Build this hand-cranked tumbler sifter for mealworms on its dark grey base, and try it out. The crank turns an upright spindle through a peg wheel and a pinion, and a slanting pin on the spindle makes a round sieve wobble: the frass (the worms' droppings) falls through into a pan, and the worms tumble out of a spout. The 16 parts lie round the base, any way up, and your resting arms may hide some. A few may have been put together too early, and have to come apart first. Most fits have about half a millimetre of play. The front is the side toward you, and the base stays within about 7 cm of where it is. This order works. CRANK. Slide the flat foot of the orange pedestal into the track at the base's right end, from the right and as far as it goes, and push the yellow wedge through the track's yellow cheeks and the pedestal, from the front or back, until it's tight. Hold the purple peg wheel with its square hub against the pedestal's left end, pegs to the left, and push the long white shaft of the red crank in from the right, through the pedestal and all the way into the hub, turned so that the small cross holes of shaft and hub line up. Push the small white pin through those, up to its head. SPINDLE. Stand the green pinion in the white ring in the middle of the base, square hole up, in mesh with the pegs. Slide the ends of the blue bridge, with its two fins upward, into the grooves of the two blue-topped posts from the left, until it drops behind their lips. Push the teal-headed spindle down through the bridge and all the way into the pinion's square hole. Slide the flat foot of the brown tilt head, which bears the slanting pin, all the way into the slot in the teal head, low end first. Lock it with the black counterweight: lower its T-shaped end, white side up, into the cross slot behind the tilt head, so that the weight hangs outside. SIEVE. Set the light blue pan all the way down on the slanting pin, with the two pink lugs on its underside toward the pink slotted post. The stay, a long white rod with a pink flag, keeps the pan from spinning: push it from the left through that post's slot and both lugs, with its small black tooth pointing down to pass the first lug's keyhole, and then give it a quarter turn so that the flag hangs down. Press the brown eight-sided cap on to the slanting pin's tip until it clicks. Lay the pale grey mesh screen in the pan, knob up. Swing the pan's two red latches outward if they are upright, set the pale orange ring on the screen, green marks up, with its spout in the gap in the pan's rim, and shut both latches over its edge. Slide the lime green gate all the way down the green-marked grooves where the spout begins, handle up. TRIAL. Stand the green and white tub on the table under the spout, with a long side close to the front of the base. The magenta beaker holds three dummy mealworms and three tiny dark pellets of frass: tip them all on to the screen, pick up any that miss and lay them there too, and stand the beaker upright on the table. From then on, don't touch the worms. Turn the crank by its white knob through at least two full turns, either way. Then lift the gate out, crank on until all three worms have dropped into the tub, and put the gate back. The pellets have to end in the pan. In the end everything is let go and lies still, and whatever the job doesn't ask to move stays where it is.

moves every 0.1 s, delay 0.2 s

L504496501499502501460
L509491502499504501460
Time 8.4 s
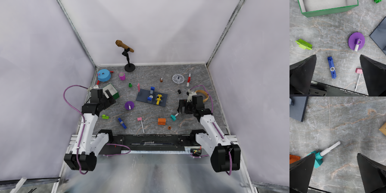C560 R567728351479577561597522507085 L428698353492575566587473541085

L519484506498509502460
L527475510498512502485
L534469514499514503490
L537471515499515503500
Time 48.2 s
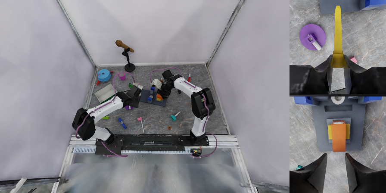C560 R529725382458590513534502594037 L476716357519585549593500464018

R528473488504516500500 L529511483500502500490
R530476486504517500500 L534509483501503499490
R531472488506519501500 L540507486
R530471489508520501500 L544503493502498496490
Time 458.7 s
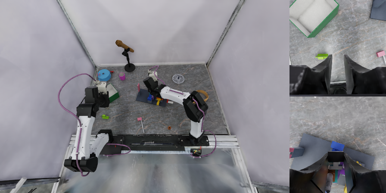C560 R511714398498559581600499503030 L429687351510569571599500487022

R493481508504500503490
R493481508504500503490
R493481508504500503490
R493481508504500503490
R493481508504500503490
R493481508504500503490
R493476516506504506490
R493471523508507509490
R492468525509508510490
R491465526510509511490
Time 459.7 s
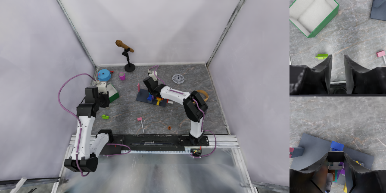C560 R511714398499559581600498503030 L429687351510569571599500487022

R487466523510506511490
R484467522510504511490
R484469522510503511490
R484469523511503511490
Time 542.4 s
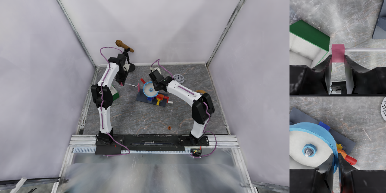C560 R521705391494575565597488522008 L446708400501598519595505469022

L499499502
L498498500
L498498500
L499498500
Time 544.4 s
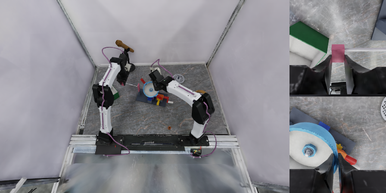C560 R521705391494575565597488522008 L448709400500598519595506469022

L500503499
L500503499
L500503498
L500503498
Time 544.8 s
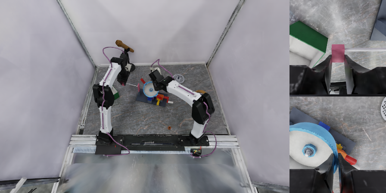C560 R521705391494575565597488522008 L449709400500598520595506470022

L500503498
L500503498
L500502499
hold
L500498501
L500498500
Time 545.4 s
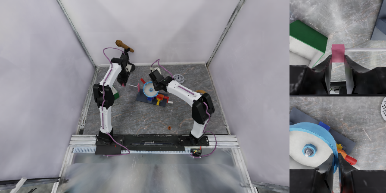C560 R521705391494575565597488522008 L449710399499598518595507470022

L500498500
L500498500
L500497500
L500497500
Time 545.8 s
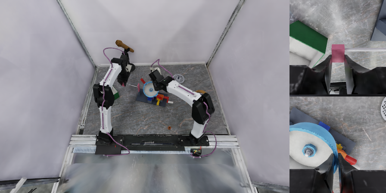C560 R521705391494575565597488522008 L449710399499598519595507470022

L500497500
L500497500
L500497500
L500497500
L500497500
L500497500
L500497500
L500497500
L500497500
L500497500
L500497500
L502498499500500499490
L504498499499501498490
L503498499
L501497500500500499490
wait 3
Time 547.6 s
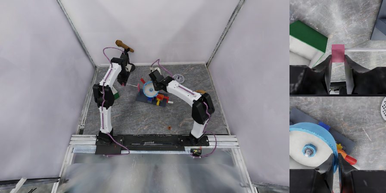C560 R521705391494575565597488522008 L449709399499598519595507470022

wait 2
L502500500
L502500500
L503500500
L502500500
L502501500
L502501500
L502501500
L502501500
hold
L502502500
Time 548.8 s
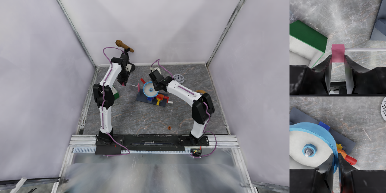C560 R521705391494575565597488522008 L449709399499598519595507470022

L503502499
L504502499
L505502499
L503502499
L501502499
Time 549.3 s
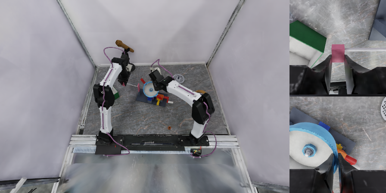C560 R521705391494575565597488522008 L450709399499598519595507470022

L500502500
L499502500
L499502500
L499502500
L499502500
L499502500
L499502500
L500502500
L499502500
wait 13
L503500499
L506500498
L506499498
L509500497
L511500497
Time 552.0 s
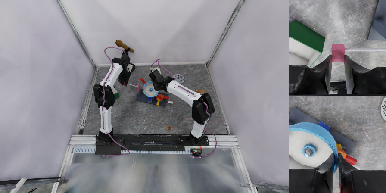C560 R521705391494575565597488522008 L451709399499598519595506470022

L510500497
L511501497
L511501497
L509501497
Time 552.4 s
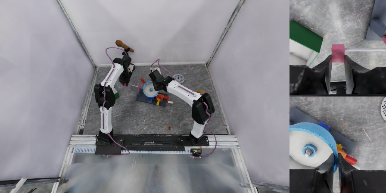C560 R521705391494575565597488522008 L453709398500598519595506470022

L510502497
L510502497
L509502497
L509502497
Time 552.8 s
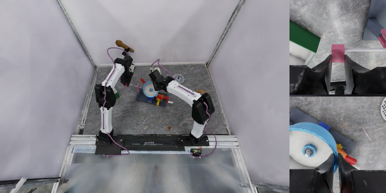C560 R521705391494575565597488522008 L456710398500598519595506470022

L510502497
L508501498
L506500499
L504500499
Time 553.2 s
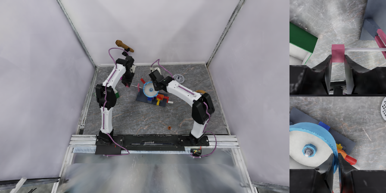C560 R521705391494575565597488522008 L458710397500598519595505470022

L502500500
hold
hold
hold
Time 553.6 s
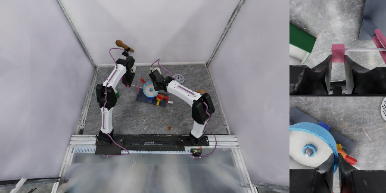C560 R521705391494575565597488522008 L459710396500598519595505470022

hold
hold
hold
hold
hold
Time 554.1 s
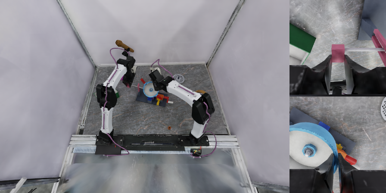C560 R521705391494575565597488522008 L459710396500598519595506470022

hold
L502498500505501498490
L504495499511501496490
L504494499513501496490
L506488500519502494490
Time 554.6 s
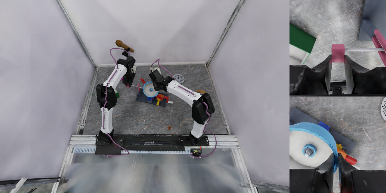C560 R521705391494575565597488522008 L459711396500598520595506470022

L509486502522503493490
L510491501525504492490
L512492501526504491490
L511495501519504493490
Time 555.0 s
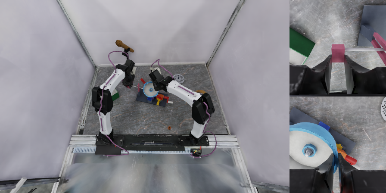C560 R521705391494575565597488522008 L460712396503594535596507472022

L511498502510504496490
L510498502504504497490
L507500501502504498490
L504500502502503498490
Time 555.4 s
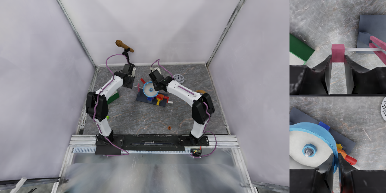C560 R521705391494575565597488522008 L461712395507586550596508472022

L504500501501503498490
L504500501501503498490
L504500501501503498490
L503500501501503499490
L502500501
L501499501
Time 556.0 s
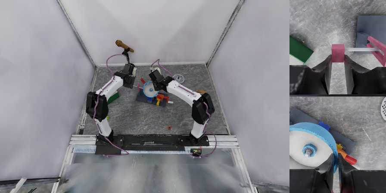C560 R521705391494575565597488522008 L462712395509586550595507471022

L501498501
hold
hold
hold
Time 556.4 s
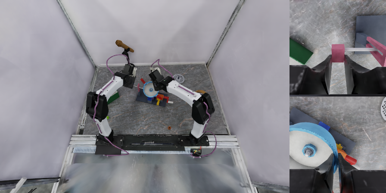C560 R521705391494575565597488522008 L462712396510586550595507469022

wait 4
L499498500
L499497500501499500490
L499497500
L499497500
L499498500
L500498500
L500498500
hold
hold
hold
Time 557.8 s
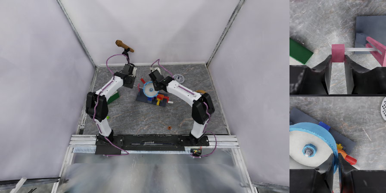C560 R521705391494575565597488522008 L462711396510585551595507469022

hold
L501501499
L502501499
hold
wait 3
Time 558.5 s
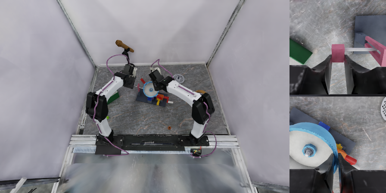C560 R521705391494575565597488522008 L463712395511586551595507469022

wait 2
L501500500
L502500500
L503500499
L505500499
L504500499
L504500500
L503500500
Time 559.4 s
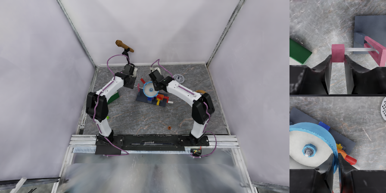C560 R521705391494575565597488522008 L464712395510585551595507469022

L503500500
L503500500
L503500500
L503500500
L503500500
L502500500
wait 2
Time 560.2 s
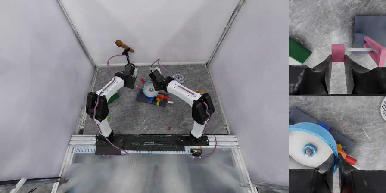C560 R521705391494575565597488522008 L464712395509585551595508470022

hold
L504500499
L506500498
L507500498
L509500498
L511501497
L509501498
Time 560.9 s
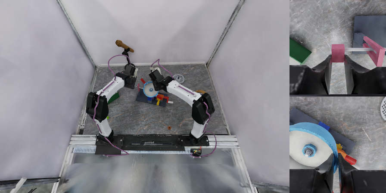C560 R521705391494575566597488522008 L464712395508585552595508470022

L510501498
L511502498
L512502497
L514502497
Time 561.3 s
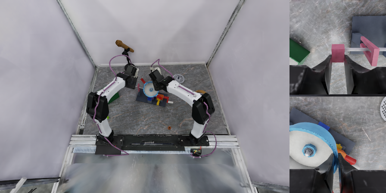C560 R521705391495575566597488522008 L466712394508585552595509471022

L516503497
L516503497499501497490
L516503497499501496490
L500500500500500500490
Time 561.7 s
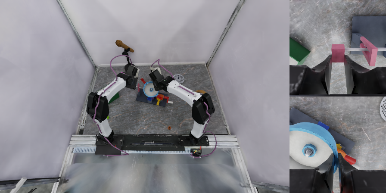C560 R521705391495575565597488521008 L466711394506585553595511472022

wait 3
L501502502499502498490
L500504503498503496490
L503504502498504495490
L507504501498504495490
L511504499498505495490
L512504498498505495490
